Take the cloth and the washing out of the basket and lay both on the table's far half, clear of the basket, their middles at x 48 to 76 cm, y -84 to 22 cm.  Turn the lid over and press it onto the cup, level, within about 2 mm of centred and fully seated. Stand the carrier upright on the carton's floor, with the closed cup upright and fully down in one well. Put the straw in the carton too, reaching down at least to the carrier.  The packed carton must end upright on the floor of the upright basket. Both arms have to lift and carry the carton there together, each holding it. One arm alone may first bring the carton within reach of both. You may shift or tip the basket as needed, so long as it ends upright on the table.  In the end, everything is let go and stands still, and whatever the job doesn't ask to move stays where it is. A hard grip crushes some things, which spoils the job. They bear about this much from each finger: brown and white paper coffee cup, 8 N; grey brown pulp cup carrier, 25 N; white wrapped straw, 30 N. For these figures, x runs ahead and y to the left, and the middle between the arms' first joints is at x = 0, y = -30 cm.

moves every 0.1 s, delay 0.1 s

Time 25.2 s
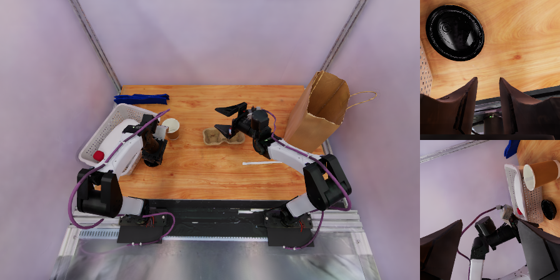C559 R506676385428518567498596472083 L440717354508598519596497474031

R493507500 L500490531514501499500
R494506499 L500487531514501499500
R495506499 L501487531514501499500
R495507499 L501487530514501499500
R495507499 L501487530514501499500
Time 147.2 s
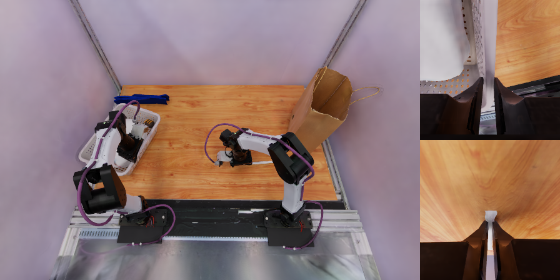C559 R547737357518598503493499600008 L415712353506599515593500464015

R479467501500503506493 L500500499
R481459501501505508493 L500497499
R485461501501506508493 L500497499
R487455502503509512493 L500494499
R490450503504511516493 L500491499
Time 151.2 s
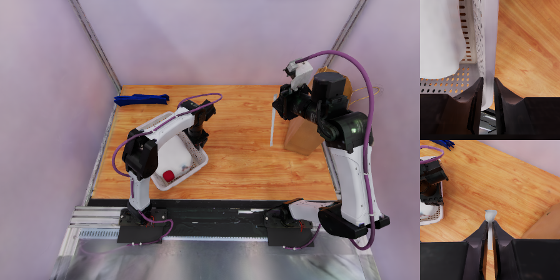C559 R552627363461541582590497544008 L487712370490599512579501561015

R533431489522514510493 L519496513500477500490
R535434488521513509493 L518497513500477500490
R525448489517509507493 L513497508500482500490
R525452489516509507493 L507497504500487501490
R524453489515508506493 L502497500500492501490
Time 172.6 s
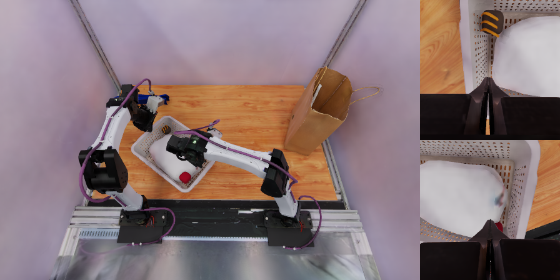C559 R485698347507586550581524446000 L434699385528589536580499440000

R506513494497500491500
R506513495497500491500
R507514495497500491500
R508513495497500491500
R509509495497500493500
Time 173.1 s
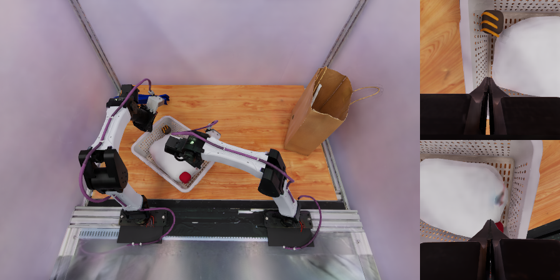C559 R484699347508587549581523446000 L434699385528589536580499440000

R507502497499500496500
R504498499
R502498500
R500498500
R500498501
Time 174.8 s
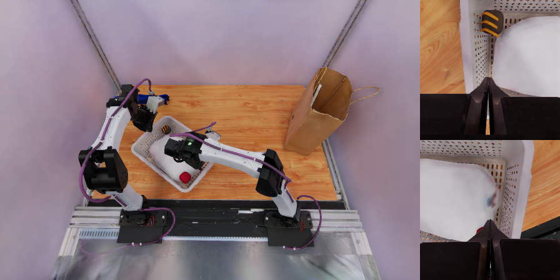C559 R486702345513587547582517445000 L434699385528589536580499440000

hold
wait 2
R503512494497500498506 L497513501498501499506
R505525488493500496500 L494527501495501498500
R505535484491500495500 L493539502493501498500
R502538482489500496500 L493545503493502498500
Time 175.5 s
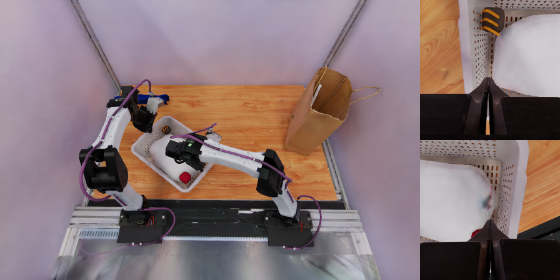C559 R488705344516587546583513445000 L432703385528590533581497441000

R497538485489500498500 L497539505497503500500
R495538487489500498500 L500531506500503501500
R494539491490500498500 L501527507502503502500
R495543493490500497500 L501527508503502504500
R496547494489500497500 L500530506503502505500
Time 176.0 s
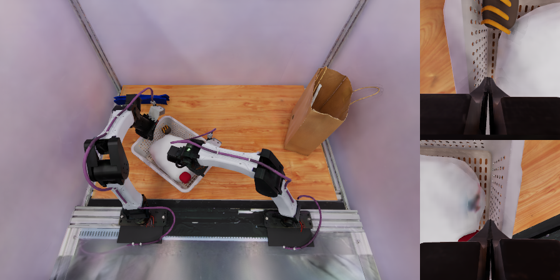C559 R488714341518590540583508445000 L431717384527592526581493441000

R497548495489500496500 L500531506503502507500
R486536503494500502500 L509522499499502501500
R482527508498500505500 L515513493496502496500
R485521508499501505500 L515511492495502494500
R483514511500501507500 L519511486493502492500
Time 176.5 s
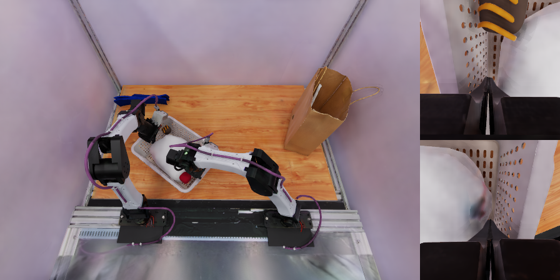C559 R485722341516591538583509445000 L431723384524593526580496440000

R483511512501501507500 L523511482491503491500
R483510513501502507500 L525511479489503490500
R480508515502502509500 L527511476488503489500
R477507516503502510500 L529511474487503488500
R475506518503502511500 L530510473487503487500
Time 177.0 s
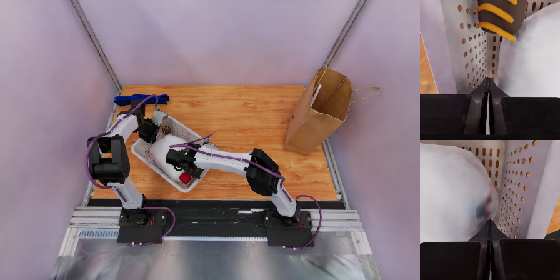C559 R483723342513591539582512445000 L431724383525593526580495440000

R473504519504503512500 L532510471486503487500
R471503521505503513500 L533510470486503486500
R469502522505503514500 L535510468485503485500
R467502523506503515500 L536510466484504485500
R468502523506503514500 L536510466484504485500
R468502523506503514500 L535510467484503485500
R468502523506503514500 L535510466484503485500
R468502523506503514500 L535510467484504485500
R468502523506503514500 L535510467484503485500
R468502523506503514500 L535510467484503485500
R468502523506503514500 L535510467484504485500
R468502523506503514500 L535510467484503485500
R468488524508504514500 L536497468486504484500
R467475525510504514500 L537483469488504482500
R469464525511504513500 L538471470490504481500
R470455524512505511500 L538461470491503480500
R469449526514505511500 L536448474494503480500
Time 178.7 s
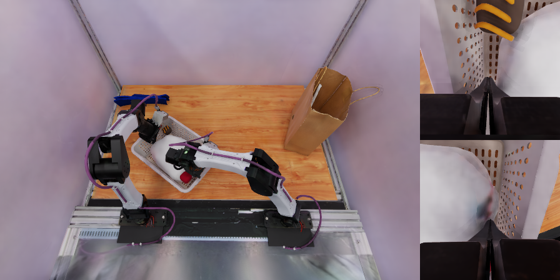C559 R484719342515591539583510445000 L433723383527593525580493440000

R470447527516505511500 L535440475496502480500
R472449529518505512500 L536436475496502479500
R475450527519505512500 L537435473496502479500
R476450527519505513500 L537434473496502478500
R478447527520505513500 L537433472496502478500
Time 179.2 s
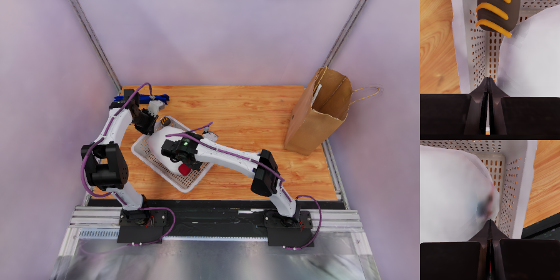C559 R484701344516588546583514445000 L434705385531589533579495439000

R476461526517505513500 L536449471494502480500
R475475524515505513500 L535465469492503481500
R474489523512505512500 L534481467490503483500
R472494522511505513500 L532487468489503483500
R470494523511505514500 L532486471490503484500
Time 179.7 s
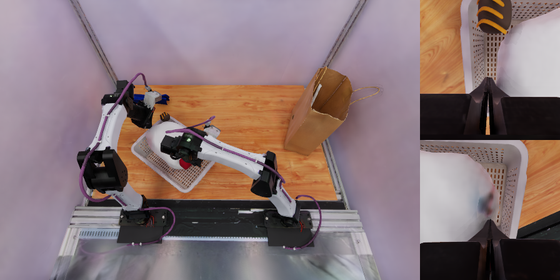C559 R486691345516584552583517447000 L435693386535586536579494439000

R469494523511505514500 L532486472491503484500
R469494523511505514500 L532486473491503484500
R469494523511505514500 L532486474492503484500
R468494523511505514500 L532486474492503484500
R475486534512503513500 L537478482494502483500
R482479545513500511500 L542470491495500483500
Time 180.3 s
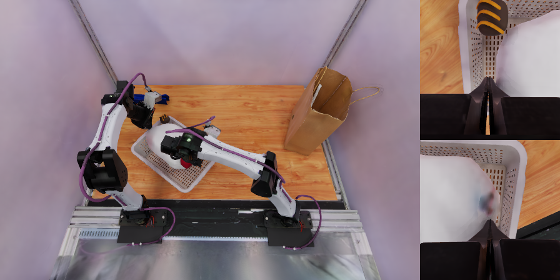C559 R486691345516584552583517447000 L435693385535587536580492440000

R484476549513499511500 L544467495496499483500
R489475558513497510500 L550471501496499483500
R493474564512496509500 L551482502494498483500
R490474562512495510500 L550490501492498484500
R488473565513493513500 L550491505492498485500
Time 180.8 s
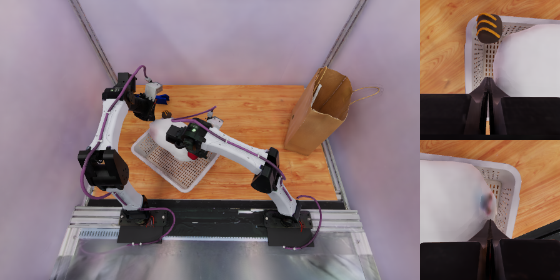C559 R493690354520583552587510451000 L440686392537583543582493444000

R487475566513492514500 L550490507493497487500
R485476566513491516500 L551490508494497488500
R484477568514490517500 L552490510495497488500
R482480568514488518500 L553490510496497488500
R478482566514487519500 L553490512497497488500
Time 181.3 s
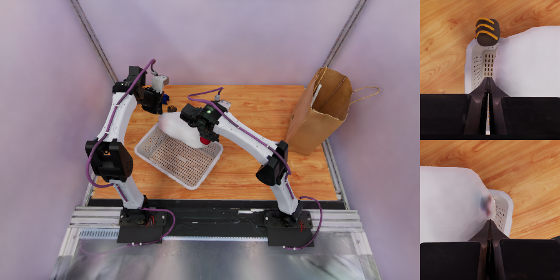C559 R503687368521582553591504458000 L446686400535582545586491450000

R476483567514486520500 L554490513497497488500
R475483567513485520500 L556490516498497488500
R474483566513485520500 L556490516499497488500
R473484566514484520500 L558491517500497488500
R472487565514482519500 L559492518501497488500
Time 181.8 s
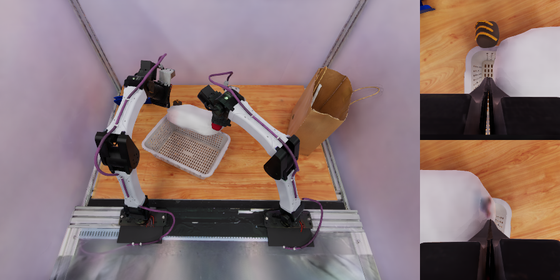C559 R514686386516581556595503468000 L454686411531581549591490460000

R470489563513482519500 L559492518501498488500
R469489563513481519500 L561494520502498487500
R467492563513480519500 L562495521503498488500
R464496562512479519500 L560495521504498488500
R463503562512479519500 L561496522505498488500
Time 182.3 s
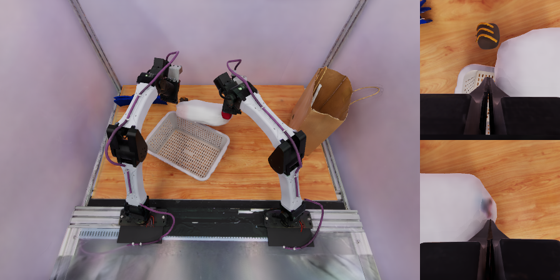C559 R524687401510579560598503479000 L463689420526581552594489469000

R464508561511478518500 L557501522504497489500
R462506554511480517500 L550506518502497490500
R470516547507481513500 L543516518500497493500
R486528542502485508500 L530522518499496494500
R494526537501489506500 L522520515499496496500
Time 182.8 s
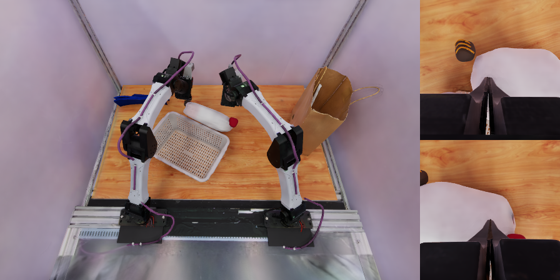C559 R518692415490576564599516496000 L477693427530577556595484473000

R497531535500490505500 L522527513498497497500
R495532532500490504500 L522532511496497498500
R491526528501490505500 L519531509496498499500
R493530528500491505500 L517537508495498500500
R495532526499492505500 L515539504494498501500
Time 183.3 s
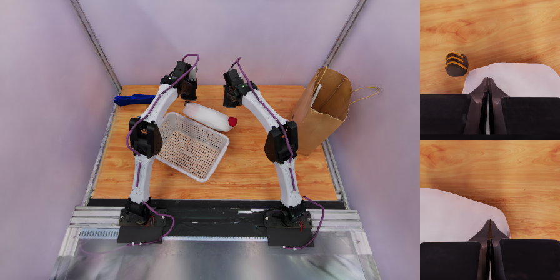C559 R520703422486579560599516502000 L481701433530577557595480476000

R494524524501493505500 L514535500493499501500
R494524522500494505500 L514537498493499501500
R493521519500494505500 L513533495493500501500
R492517518501495505500 L513524495495500500500
R493518515500495505500 L511519495495500500500
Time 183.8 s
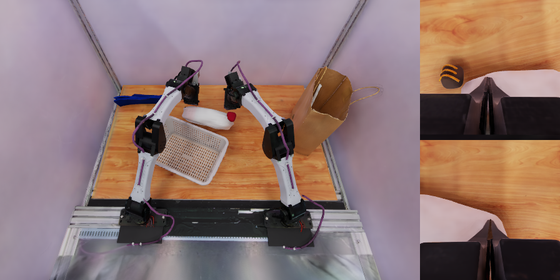C559 R521713426484581556599517505000 L483713435527580553596480480000

R494516513500496504500 L509516495496500500500
R494515512500496504500 L507518495495500501500
R494516512500497504500 L507519494495501501500
R494516512500497504500 L507520494495501501500
R495516512500497504500 L506520493494501501500
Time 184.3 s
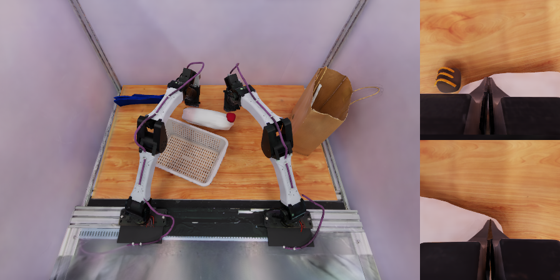C559 R521717426483583553599516505000 L484716435527581551596480480000

R495517511500497504500 L506522492494501501500
R495515511500497504500 L506522492494501501500
R495513511500497504500 L506521491494501501500
R495513511500497504500 L505520491494501501500
R495512511500497504500 L505520491494501501500
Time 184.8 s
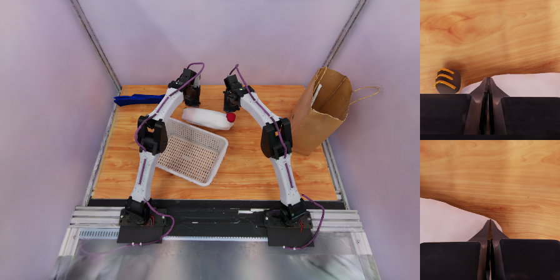C559 R520719426484583553599516505000 L484717436527581551596480480000

R496510511501497504500 L505519491494501501500
R496508511501497504500 L506519491494501501500
R496506511501497504500 L505518490494501501500
R496503508501498503500 L504517490494501501500
R496499505502499502500 L504514490494501501500
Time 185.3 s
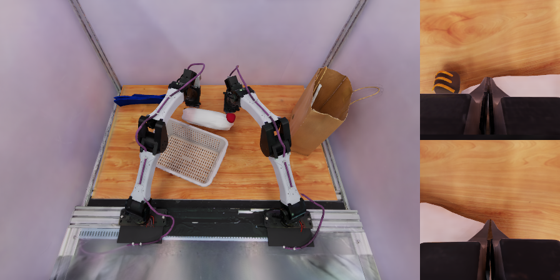C559 R520722428481584551598518506000 L484718436527582551596480480000

R497496501 L504514490494500501500
R498496500 L504513490495500501500
R499498498 L503512489495500501500
R500498497 L503512489495500501500
R500499496 L503512489495500501500
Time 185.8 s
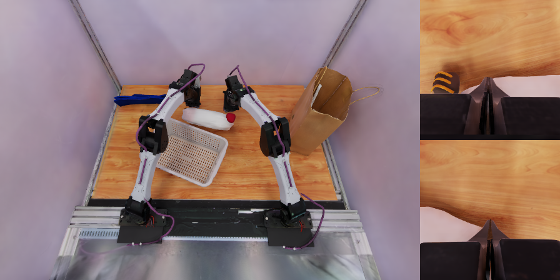C559 R520722430479582553598520508000 L484718436527582551596480480000

R500499497 L503511489495500501500
R501499497 L503511489494500501500
R501498497 L502510489495500501500
R501497498 L502510489495500501500
R501496499 L502510490495500501500
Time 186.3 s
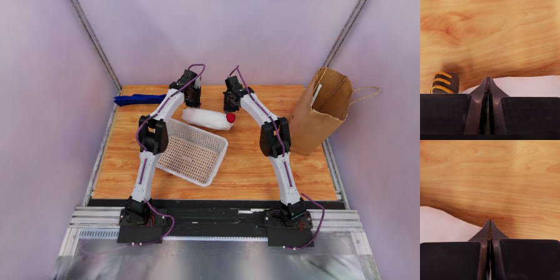C559 R520723429480583552598519507000 L484719436527582551596480480000

R500493500 L502510490495500501500
R500493500 L502510490495500501500
R500493500 L503510490495500501500
R500494500 L502510490495500501500
R500497500 L502510490495500501500
L502510490495500501500
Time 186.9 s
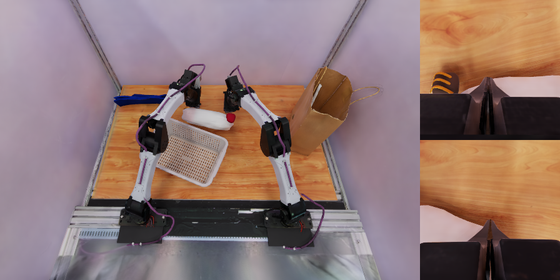C559 R520722429480583553598519507000 L484719436527582551596480480000

R500502500 L502510490495500501500
R501502500 L502510490495500501500
R512497492498504503500 L502503498497500501500
R524492484497509506500 L503495506498500500500
R522491484497508506500 L503494507
R527482489500512509500 L493487506499501499500
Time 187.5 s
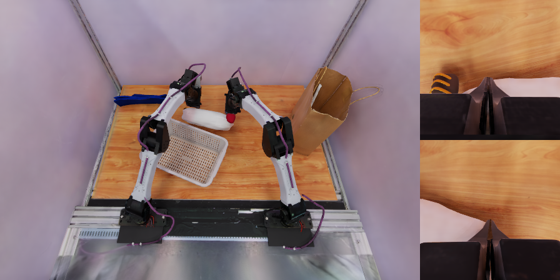C559 R523722424481584550598520504000 L485720437527583549596480481000

R529482490500513510500 L481475504500501498500
R523493489498511508500 L480472503501501497500
R523491488498511509500 L470468502501502496500
R522489490499511510500 L458466501501503496500
R518493487499509509500 L458466500502503498500
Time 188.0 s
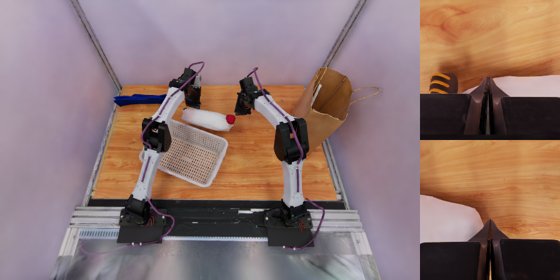C559 R533716420482583552596527491000 L485720436529585544595477481000

R515494486499508510500 L449461497501503499500
R509495486500507510500 L446455494501503499500
R504499486499505509500 L454453494503503499500
R497503482498503509500 L456453490503504497500
R491506479499502510500 L460454486503505494500
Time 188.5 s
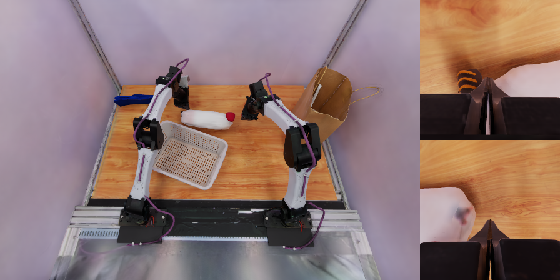C559 R539714411479583551592535481000 L469720433533588534594471484000

R486510474498500511500 L470459483504506491500
R484510475498499510500 L480462486506506489500
R483506482500499510500 L488465491509505490500
R485503492501499507500 L494466501513505490500
R487502497501499505500 L496467506514504491500
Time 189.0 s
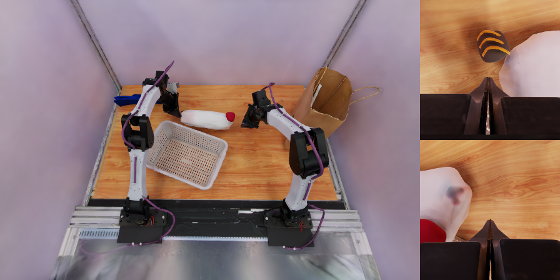C559 R538716401473583549588542478000 L459722421540589520592462488000

R489501502501499504500 L497465509515504492500
R492502502501499503500 L497464512516503493500
R493503501 L496463512516503494500
R494503500 L494463513516502494500
R496504499 L493464513516502494500
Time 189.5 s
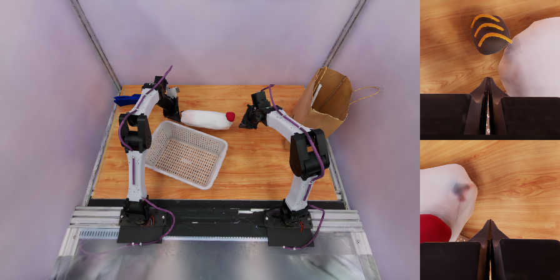C559 R536716401470581550587545479000 L461725417546587517589456487000

R498504499 L493465513515502494500
R500504499 L494464515516502495500
R501504499 L495462517516502496500
R501504500 L495461518516502497500
R501504499 L495460518516502498500
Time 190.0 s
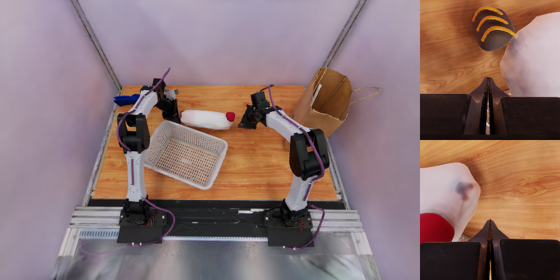C559 R535716401469581550586546480000 L460726415549586516587452488000

R501504500 L495460518517502498500
R501504500 L495460518516502498500
R501504500 L495462517515501498500
R501504500 L496471513511501499500
R500504500 L498483508507500499500
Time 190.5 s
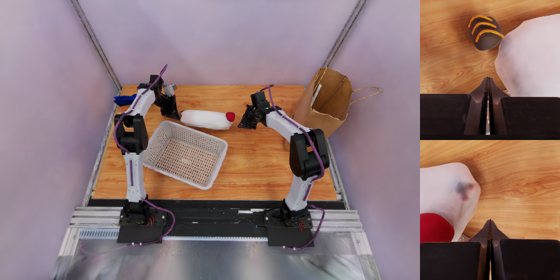C559 R535716401469581550586546480000 L459720417551583522586452483000

R501503500 L501494504503500500500
R501502500 L501501502
R500501500 L501502500
L500502499
L500502499
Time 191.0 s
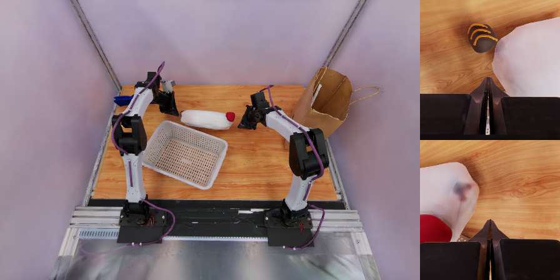C559 R535717401469581550586546479000 L459715420551581528586453479000

L500502499
L500502499
L499502500
L499502500
L499502500
L500502500
L499502500
L499502500
L499502500
L500502499
L500502499
R495500504500497500500 L500504492499497500500
R490501507500493500500 L501506486499493500500
R486500509500492500500 L503506483499492500500
R484495510501491500500 L505499486502492500500
R484490507502493501500 L510491497506495500500
R484489505502495501500 L515491500506498500500
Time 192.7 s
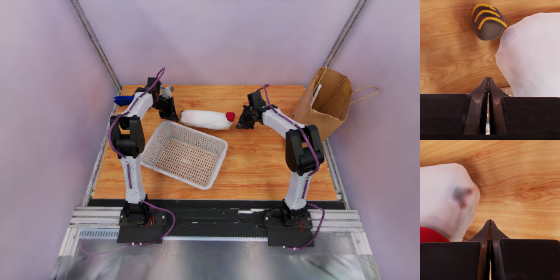C559 R533720402468582547588545481000 L458719414549583527587452488000

R489491503502496501500 L513493502504499500500
R493492503501497501500 L509497500
R489490503502497503500 L511496497501501498500
R484486504503496505500 L517493495501502496500
R477482504504494508500 L523491492500504494500
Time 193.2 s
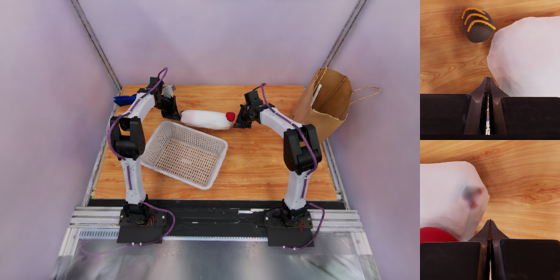C559 R529719403466582546588545484000 L461717414549582530587452489000

R474480504504494510500 L528490490499506492500
R475479506505494510500 L531489488499507491500
R478479507505495509500 L534488487499507489500
R477478507505495510500 L536487486499508488500
R475476507506494511500 L538486484498508487500
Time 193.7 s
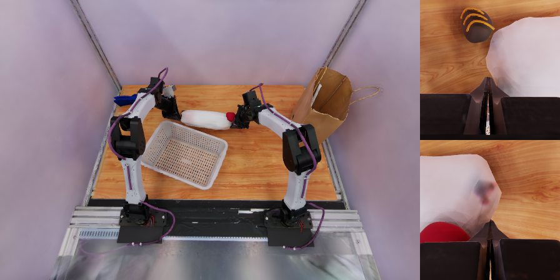C559 R526718401462581544587548488000 L462717414549582530587452489000

R472475507506493512500 L540485483498509486500
R470474506506493513500 L543484482498509486500
R468472506506492514500 L545484481497510485500
R467472506506492514500 L545483481497510484500
R467472506506492514500 L545484481497510484500
R468472506506492514500 L545483481497510484500
R468472506506492514500 L544484481497510484500
R468472506506492514500 L544483481497510484500
R468472506506492514500 L544483481497510484500
R468472506506492513500 L544483481497510484500
R468472506506492513500 L544483481497510484500
R468472506506492514500 L544483481497510484500
R467458511510493515500 L546471485501510483500
R466444515513494516500 L548458489504509482500
R466438518515494515500 L549452492505509482500
R466439518515494515500 L549452492505509482500
R467436520516495515500 L549449495507509482500
R467438527518495515500 L552452501508508482500
R468439534520496515500 L554455508510507482500
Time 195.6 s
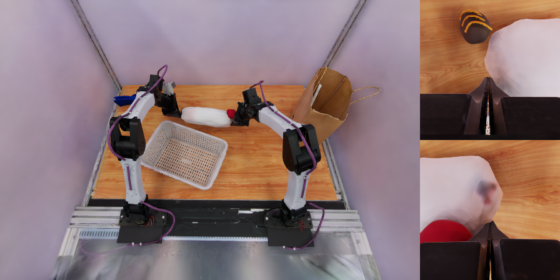C559 R526716403462580546587548488000 L462714416550580533587451489000

R468441532519495515500 L554458507509507482500
R468447538520495515500 L556464512510507483500
R467453544521494514500 L558471516510507484500
R467456549522494514500 L560474520511506484500
R466455549523494514500 L561480521510507485500
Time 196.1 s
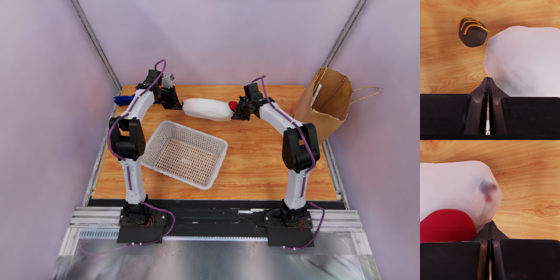C559 R527712412465577553587548487000 L464705425550573546585450487000

R465451544523493514500 L560489515507508486500
R463446535522492514500 L557494505503509487500
R461442528522490514500 L554495496501510488500
R461440523521490515500 L552494489500511489500
R460440522521490515500 L552494487499512489500
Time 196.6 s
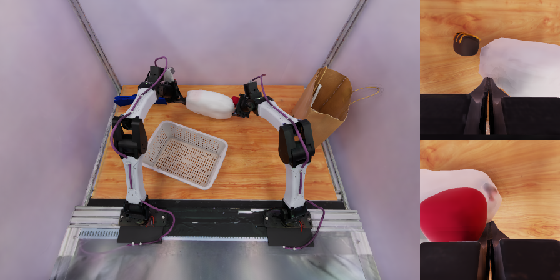C559 R529715419468576557587547486000 L466703434550567555584448486000

R460441521520490515500 L552495486499513490500
R461441520520490515500 L551496485499513490500
R461441520520490515500 L551496485499513490500
R461441520520490515500 L551497485498513490500
R461441520520490515500 L551497484498513490500
R461441520520490515500 L551497484498513490500
R461442519519490515500 L551498484498513490500
R461442519519490515500 L551498484498513490500
R461441519520490515500 L551498484498513490500
R500500500500500500500 L500500500500500500500
hold
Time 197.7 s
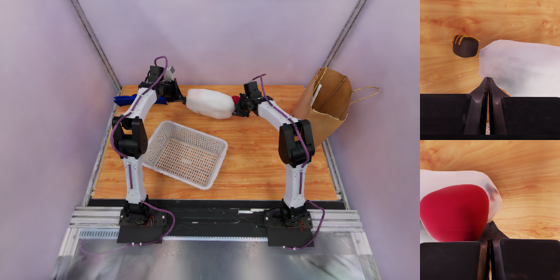C559 R529715419468575557587547487000 L466702434550566556584448486000

R498498500 L503500499
R496495501 L505499499
R496495502 L507498499
R497495502 L507498499
R497495502 L507498499
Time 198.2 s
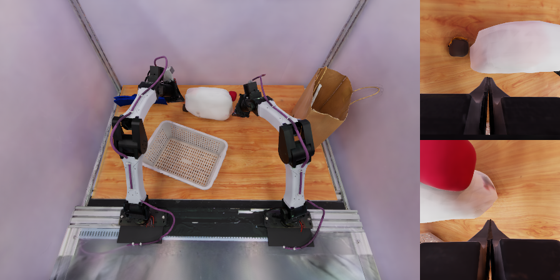C559 R529716419469576557587547486000 L466703434549567556585449488000

R497495502 L506498500
R497495502 L505498500
R498496502 L504498501
R499497501 L502499501
R500497501 L500499502
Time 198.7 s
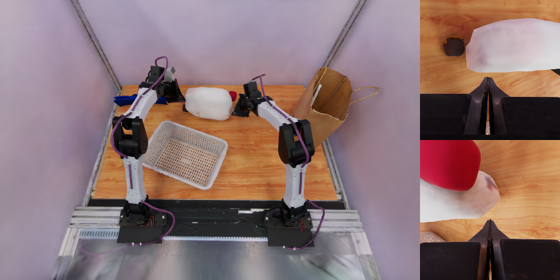C559 R528715419467575557587548487000 L467702434551567555584448486000

R500498501 L500499502
L499499502
hold
hold
hold
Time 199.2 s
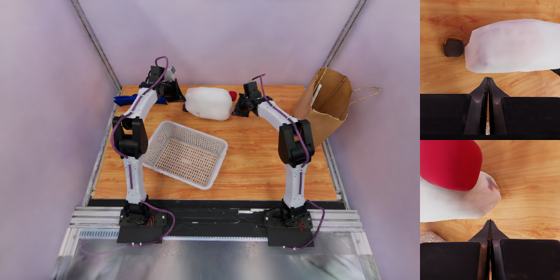C559 R528715419467575557587548487000 L467702434551566555584448486000

R507497502505505498500 L489505503501501502500
R514496504509510497500 L479510504501502504500
R518496507511513496500 L472514507501503505500
R520490512513515496500 L468519509501504506500
R516482523515512497500 L474525511500503505500
R513481528514510497500 L485531510498502504500
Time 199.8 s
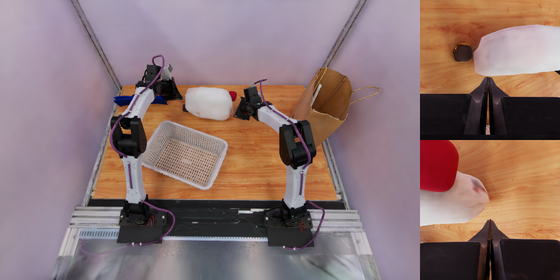C559 R531719420474573563587546482000 L462702437550565557585451482000

R508484525510507498500 L497533511498502503500
R504489521507505498500 L503530514499501502500
R499491518505504498500 L507525514
R495495516504504498500 L510520512501501501500
R496500511502503498500 L512514506
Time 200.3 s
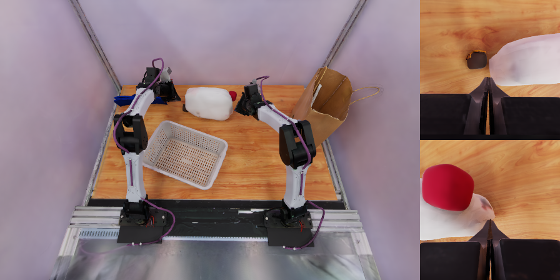C559 R532714426478567571586547483000 L460710441549566556586452482000

R498502507501503498500 L513511502
R502502506501503498500 L508509501
R504500507501503498500 L503510500
R496498507502501500500 L509510496497500500500
R488495506502499502500 L517510492496502498500
